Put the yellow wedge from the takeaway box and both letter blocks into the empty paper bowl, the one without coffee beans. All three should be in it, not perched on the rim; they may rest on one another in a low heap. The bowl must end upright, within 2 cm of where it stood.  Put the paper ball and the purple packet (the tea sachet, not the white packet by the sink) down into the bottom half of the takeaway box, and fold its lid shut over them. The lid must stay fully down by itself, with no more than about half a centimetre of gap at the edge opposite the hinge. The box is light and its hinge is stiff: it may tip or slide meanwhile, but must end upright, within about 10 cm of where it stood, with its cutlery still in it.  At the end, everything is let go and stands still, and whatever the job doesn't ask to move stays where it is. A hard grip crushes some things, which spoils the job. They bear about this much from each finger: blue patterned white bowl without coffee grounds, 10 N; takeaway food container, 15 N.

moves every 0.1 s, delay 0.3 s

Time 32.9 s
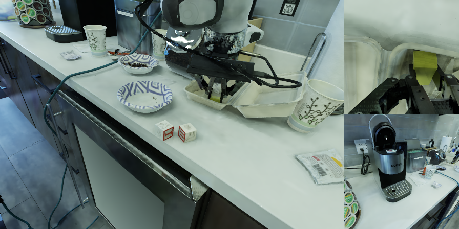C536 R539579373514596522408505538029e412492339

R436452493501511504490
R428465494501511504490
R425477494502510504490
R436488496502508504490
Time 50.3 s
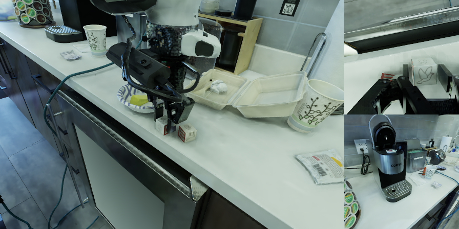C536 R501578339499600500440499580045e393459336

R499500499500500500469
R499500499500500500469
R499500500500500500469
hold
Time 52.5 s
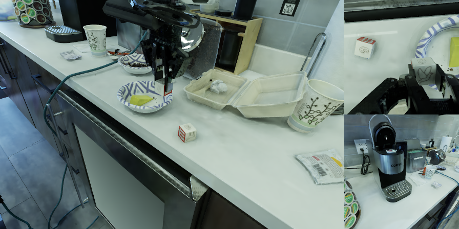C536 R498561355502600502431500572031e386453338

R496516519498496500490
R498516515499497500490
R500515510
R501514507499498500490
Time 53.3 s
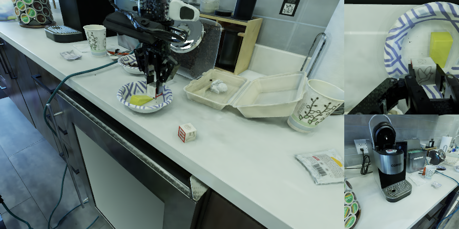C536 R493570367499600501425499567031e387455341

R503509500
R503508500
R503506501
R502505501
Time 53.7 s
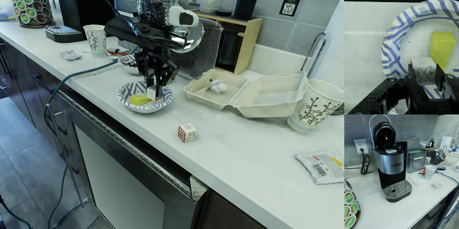C536 R493572367499600501425499566031e388456342

R502503501499499499514
R502502501499499499507
R502501501499499499507
R502500500
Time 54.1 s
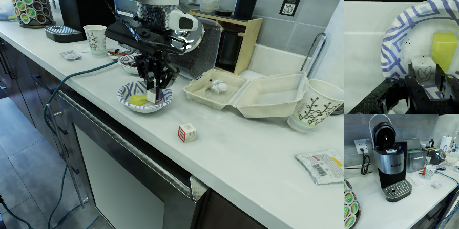C536 R493574367499600501425499566031e389456342

hold
hold
R502500499
R502500498
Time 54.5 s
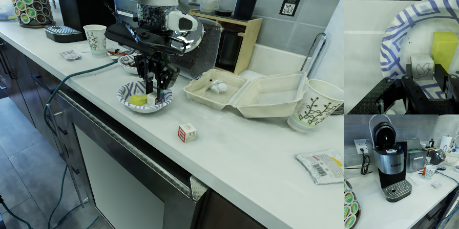C536 R493574368500600501425499566038e389456342

R502500498
R502500499
hold
hold
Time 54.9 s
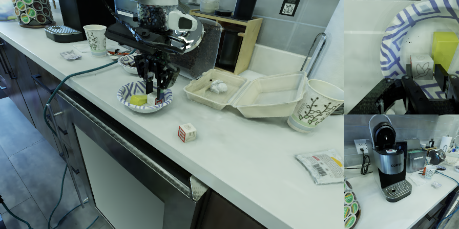C536 R493574368500600500425500566038e389456343

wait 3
R506488493500503500500
R511475485500506500500
R517473474500509501513
R518474466501512502513
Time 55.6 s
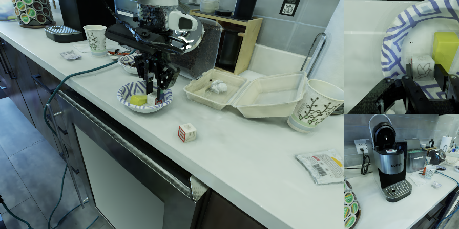C536 R494574367500600500425500566038e389456343

R518478462501514502511
R513485471502512503500
R514489472502512503513
R516491473503513503513
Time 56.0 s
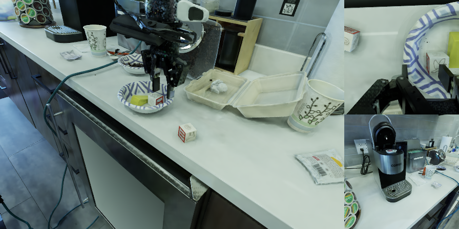C536 R500568359503600498430503571050e389456341

R519492471503514503512
R516494476503512503500
R515495479504511503500
R513496484504510503500
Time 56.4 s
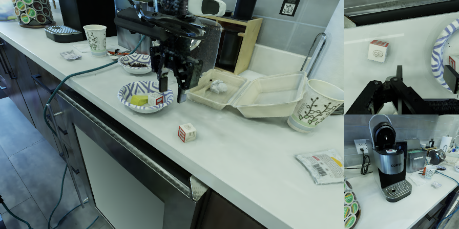C536 R505564348503600497438504578063e391457339

R511497487504509503500
R509497489503508503500
R507497492503507503500
R505497495504506503500
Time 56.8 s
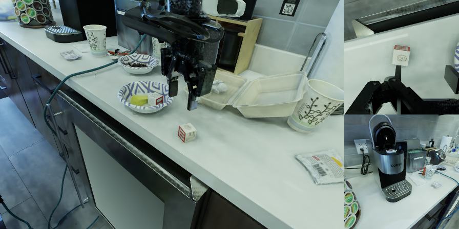C536 R510563339503600497445504583064e393459337

R504497496504506503500
R504497496504506503500
R503498496504506503500
R503498496504505503500
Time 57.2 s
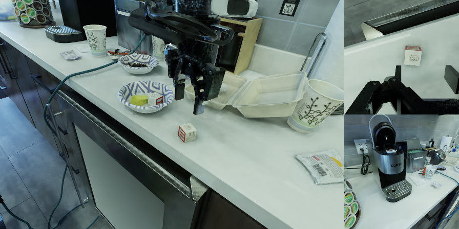C536 R512562335503600497449504586064e395461336

R502498498504504503500
R500498501504504503500
R499499503504503503500
R498499504504503503500
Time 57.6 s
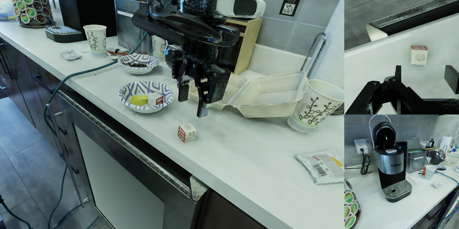C536 R514562333502600497452504587064e397463335

R497499504504503503500
R497499504504503502500
R498498503503502502500
R499499502
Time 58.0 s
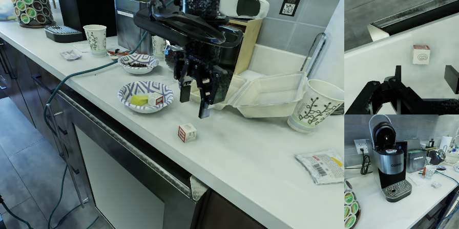C536 R514562332502600497452503588064e397463335

R499499502
hold
hold
hold
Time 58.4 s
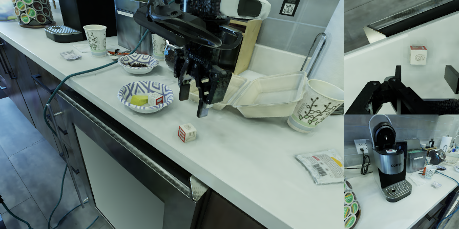C536 R514561333500600500454500589064e397464334

hold
hold
hold
R499513499500501500490
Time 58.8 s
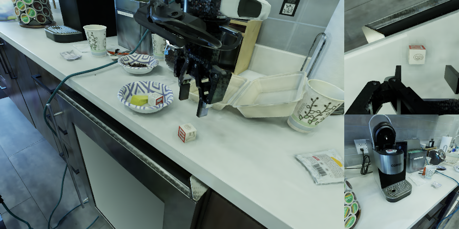C536 R514561333500600500454500589064e398464334

R499523500500501500490
R499531500500501500492
R500529500
R501526500
R500521500
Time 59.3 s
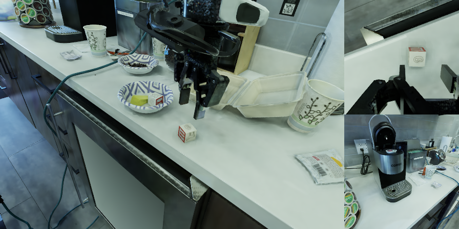C536 R513564333498600500455499589054e398465334

R500516500
R500514500
R499509500
R499509500
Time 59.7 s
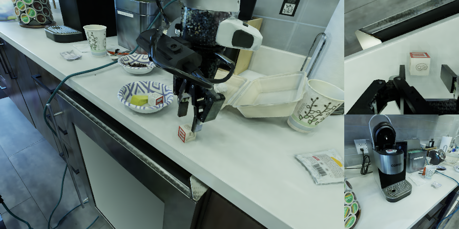C536 R513572333497600500455499589054e401468335

R499509500
R499510500
R499510500
R499510500
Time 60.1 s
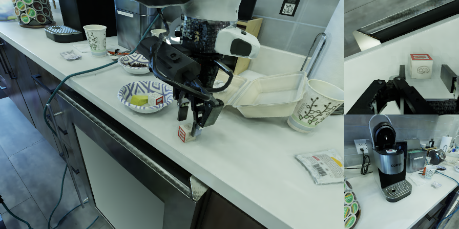C536 R514574333498600500455499589054e402469335

R499507500500500498493
R499505500500500498493
R499503500500500497494
R499502500
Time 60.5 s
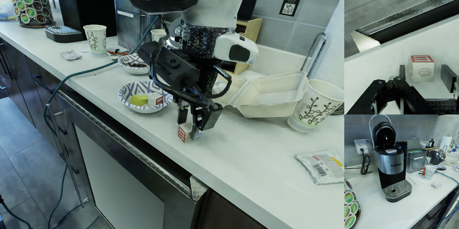C536 R514577333497600500455499589054e402470335

R499502500
R497501500
R496499500
R496497501
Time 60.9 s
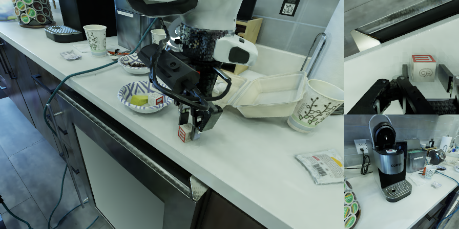C536 R514578333499600500455499589047e402470335

R496496501
R497496501
R498497501500500500460
R499499500500500501460
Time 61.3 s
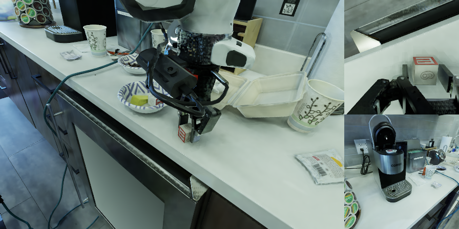C536 R514579333500600500456500590047e402469335

R500501500500500501460
R500501499499500501464
R500502499499500501471
R500502499499500501471
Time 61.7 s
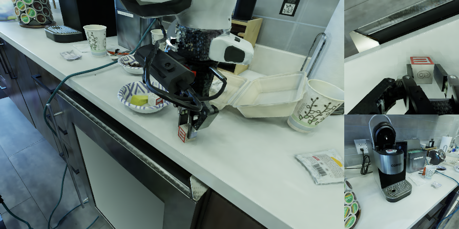C536 R513577334500600500456500590033e401468335

R500502499499500501471
R500502499
R500502499
R500502498
R501502498
R501502498
R501502499
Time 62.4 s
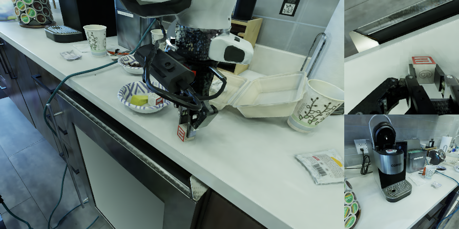C536 R513577334500600500455500590029e401468335

R501502499
R502502499
R502502499
R502501499
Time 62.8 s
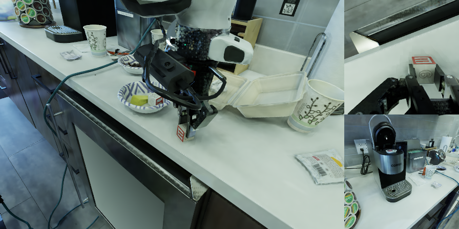C536 R513577334500600500456500590029e401468335

R502501499
R502501499
R502501499
R502501499
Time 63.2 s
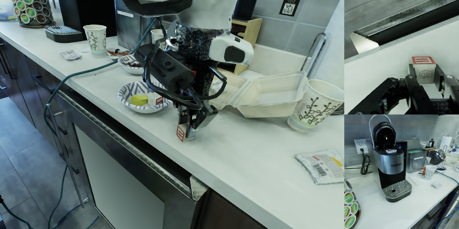C536 R513577334499600500456500590029e401468335

R501501500
R501501500
hold
R495487505500497499490
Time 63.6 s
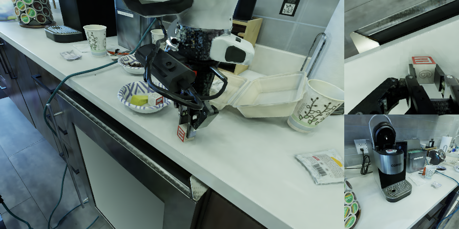C536 R513577334499600500456500590029e401468335

R490472510500494500490
R476461523500488500490
R463450535501484500490
R454451540502482500490
R447457539502483500490
R446464534502484501490
R445476531502484501490
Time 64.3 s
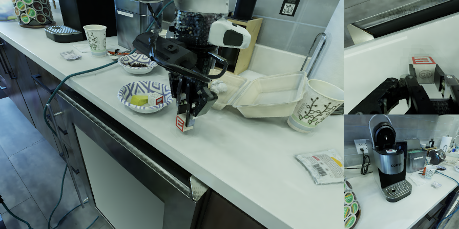C536 R511571340500600498448502585029e398465337

R446485531502484500490
R449491530502484500490
R458501524502485499490
R467507517502487498490
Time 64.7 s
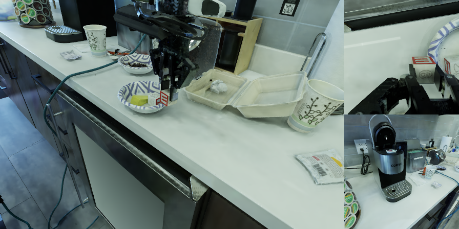C536 R501564351498600498437501577029e390457339

R474511510502489497490
R481506505502491497490
R485504503502492497490
R489501502502493497490
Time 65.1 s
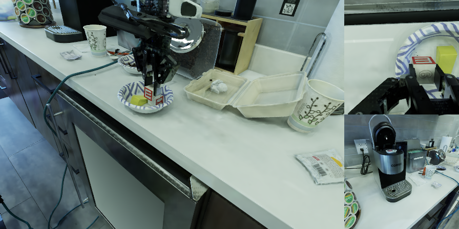C536 R492567359497600498428499569029e386453340

R491500502502494497490
R492499503502495498490
R493499503502496498490
R494501503502496497490
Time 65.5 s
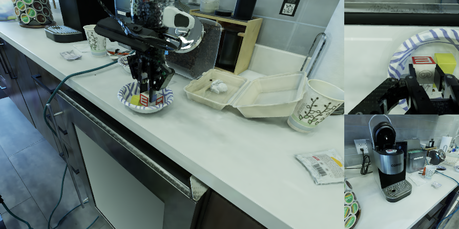C536 R489572359497600498425499566029e386453341

R495500503502496497490
R495500503502496497490
R496499503502497498490
R496498503502497498490
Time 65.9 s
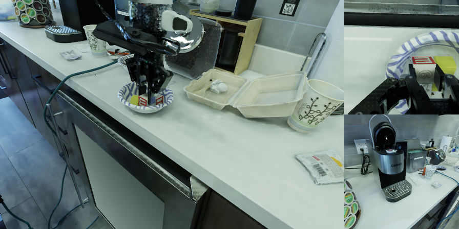C536 R488574359497600498424499565029e386453341

R496498503502497498490
R497496503502497497514
R497495503502497497508
R496494503502497498508
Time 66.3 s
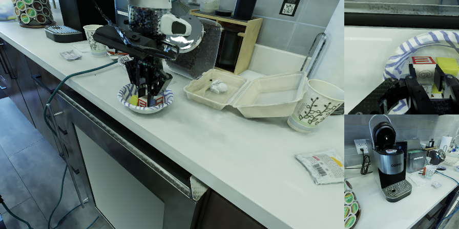C536 R488575359497600498424499565029e386454341

R496494503502497498500
R495494502502498498500
R495494501
R494494500
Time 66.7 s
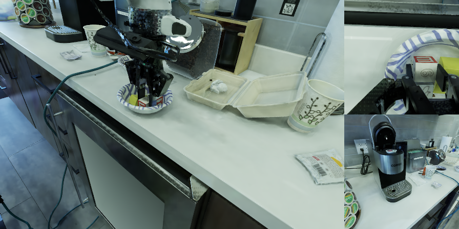C536 R488576360498600498423500564037e386454341

R495495499
R497496499
hold
hold
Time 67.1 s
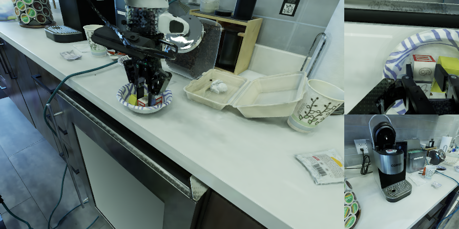C536 R488575360499600499422500563037e385453340

R502502501
R502502502
R502502502
R502502501
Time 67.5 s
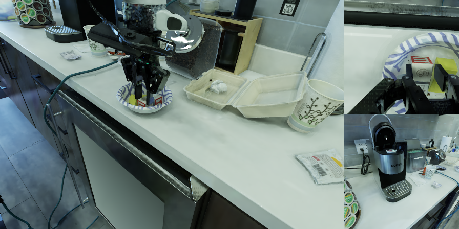C536 R487574360500600499422500563037e384452340

R502502501
R502502501
R502502501
R502502501
R502502501
R502502501
R502501500
R502500500
R502499500
R502499500
R502499500
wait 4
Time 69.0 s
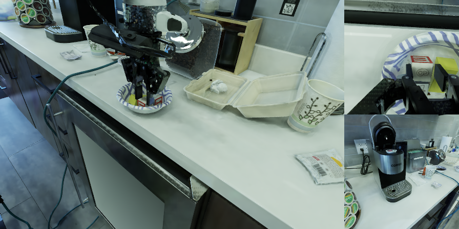C536 R487574360500600499422500563037e384452340

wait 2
R493491506
R487481512
R476480522501501499500
R465480530501502499500
R455483534502503499500
R449487535502504499507
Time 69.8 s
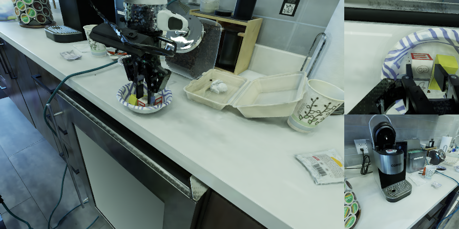C536 R487573362500600500422500563037e383451340

R449489533502504498507
R450491531502504498505
R461492520501503498500
R462493519501503497508
